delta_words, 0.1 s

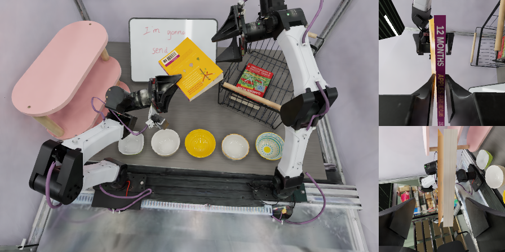R 90 495 533, -97 24 -3, 23 97 7, 86. L -32 550 448, 97 -22 12, 21 98 5, 13. Camera 887, 0 89 46, 100 0 0

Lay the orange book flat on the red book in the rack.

R right 0 close 1 L right 1 up 9 near 5 tipaway 2 cw 2 close 13
